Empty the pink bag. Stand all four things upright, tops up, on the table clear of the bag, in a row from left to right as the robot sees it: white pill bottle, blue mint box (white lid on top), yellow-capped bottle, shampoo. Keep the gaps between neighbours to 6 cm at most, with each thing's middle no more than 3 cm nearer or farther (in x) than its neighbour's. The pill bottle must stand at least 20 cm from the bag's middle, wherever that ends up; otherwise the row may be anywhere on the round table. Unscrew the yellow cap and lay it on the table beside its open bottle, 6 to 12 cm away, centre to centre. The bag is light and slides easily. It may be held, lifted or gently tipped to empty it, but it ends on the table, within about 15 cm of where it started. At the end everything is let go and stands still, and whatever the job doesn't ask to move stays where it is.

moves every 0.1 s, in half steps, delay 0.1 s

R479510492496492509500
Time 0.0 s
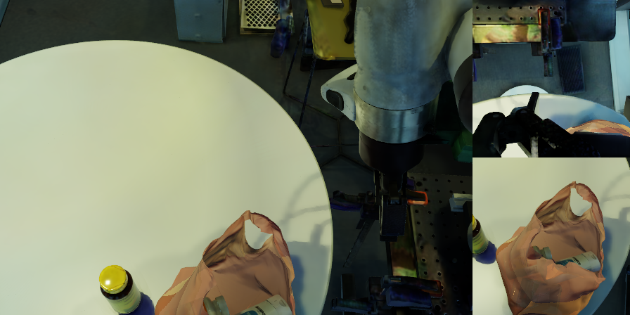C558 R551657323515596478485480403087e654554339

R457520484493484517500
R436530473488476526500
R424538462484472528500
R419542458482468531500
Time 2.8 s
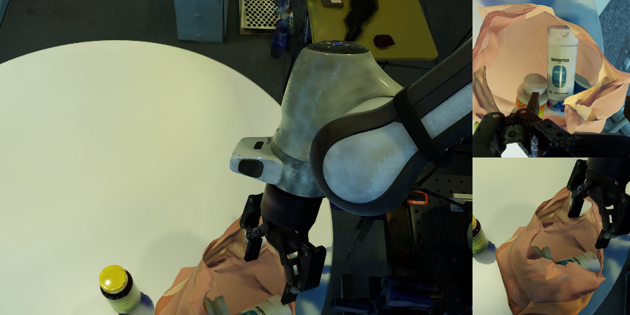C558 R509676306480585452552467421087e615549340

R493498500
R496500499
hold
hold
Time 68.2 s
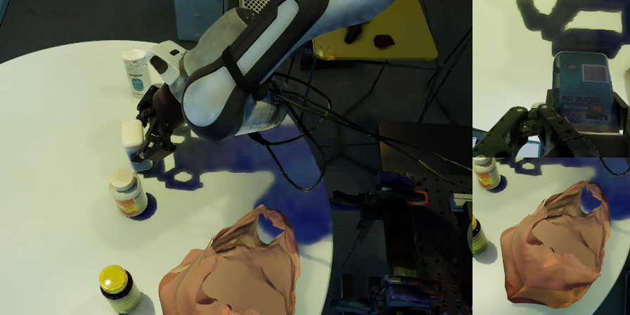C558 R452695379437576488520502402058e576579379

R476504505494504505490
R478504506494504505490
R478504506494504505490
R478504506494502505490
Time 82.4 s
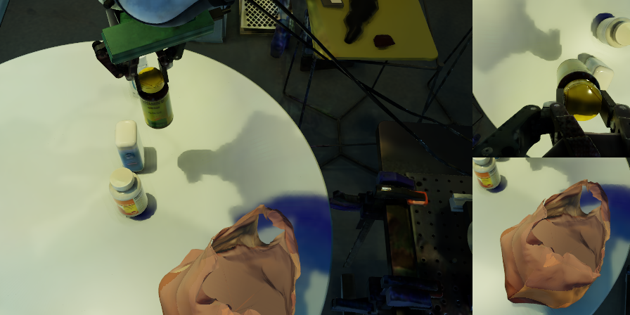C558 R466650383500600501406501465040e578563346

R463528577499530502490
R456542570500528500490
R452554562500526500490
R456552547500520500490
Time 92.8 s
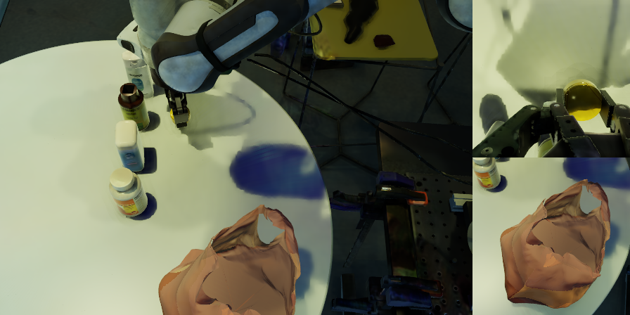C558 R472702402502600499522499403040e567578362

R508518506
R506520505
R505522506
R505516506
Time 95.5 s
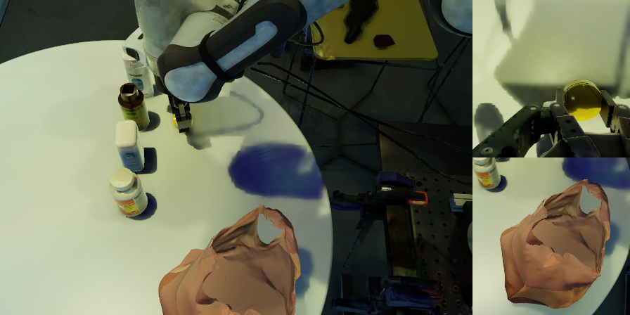C558 R472706403500600500523500403040e566579362

R500498503500500500520
R506472502500500500521
R510448500500500500514
R520408500500500500512
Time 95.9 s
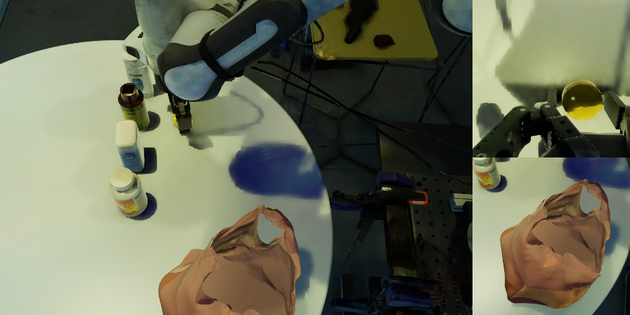C558 R473704403500600500522500403061e567577362

R530378500500500500505
R540358497500500500512
R545348496500500500507
R548346495500500500515
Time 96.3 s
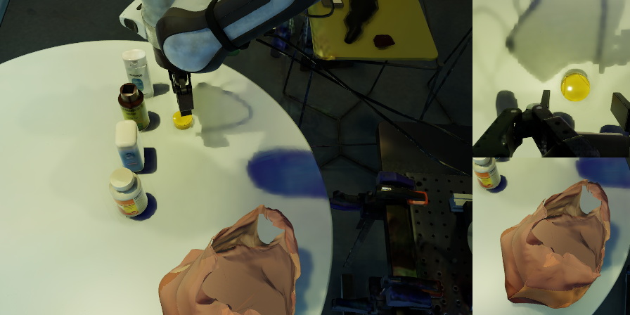C558 R476685403500600500522500402071e575569359

R550350497500500500510
R546364499500498500513
R542378501500498500507
R529422501502500501506
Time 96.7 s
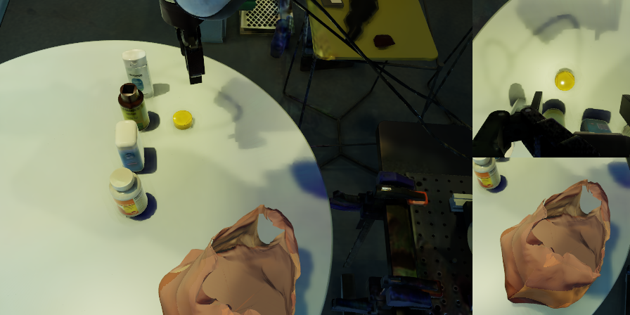C558 R482662403501600499523499403087e585561356

R516464502
R508496503
R502512504
R498514506
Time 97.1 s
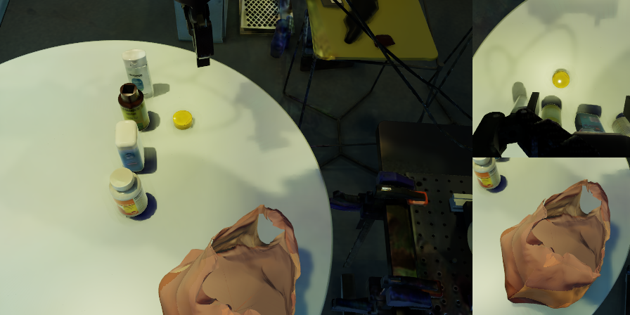C558 R484656402500600499522499403087e590558354

R495510506
R492506507
R491504509
R491504509
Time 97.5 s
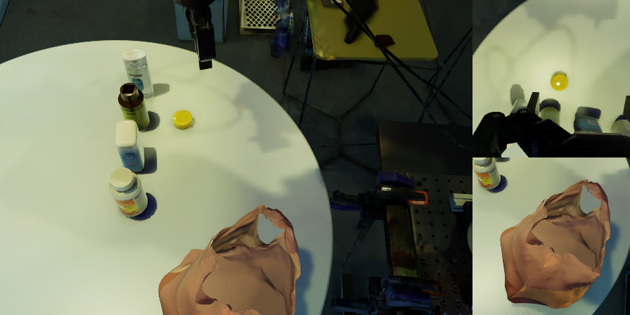C558 R485657402501600499522499403087e590558354

R491504509
R494502508
R495500506
R498498506
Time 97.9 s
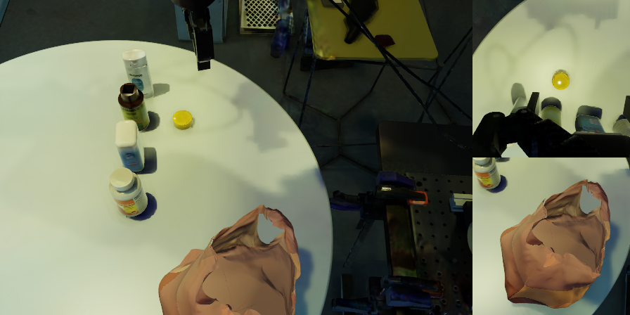C558 R484658403500600500523500403087e589558354

R499498504
R498498503
hold
hold
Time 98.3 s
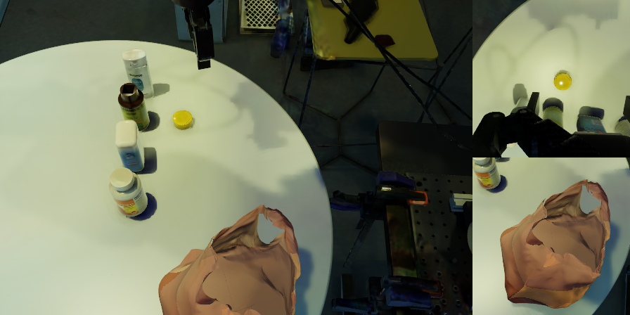C558 R484657403500600500522500403087e589558354

hold
hold
hold
hold
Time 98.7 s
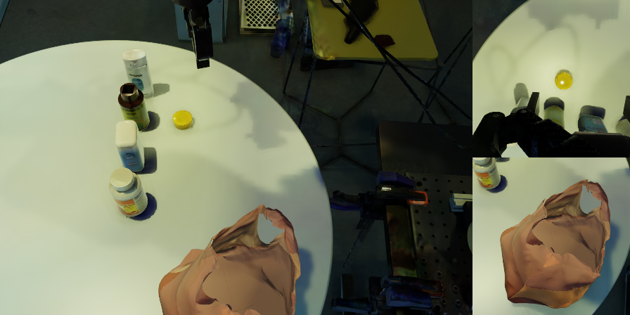C558 R484657403500600501522501402087e589558354

hold
hold
hold
hold
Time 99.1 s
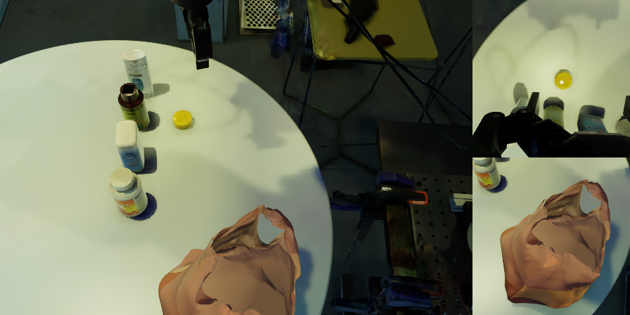C558 R483657403500600500522500402087e589558355

hold
hold
hold
hold
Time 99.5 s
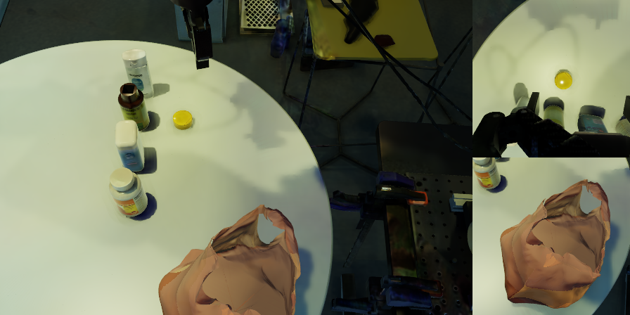C558 R484657403500600500522500402087e589558355

hold
hold
hold
hold
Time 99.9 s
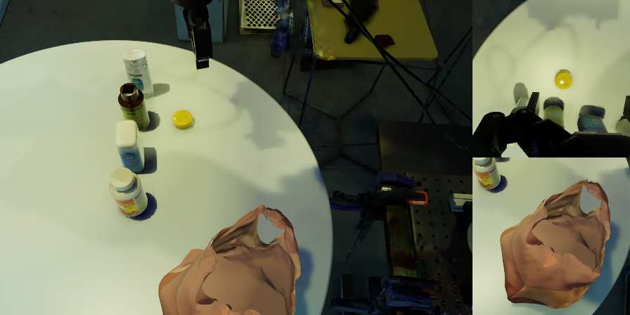C558 R484657403500600500522500402087e589558355

done
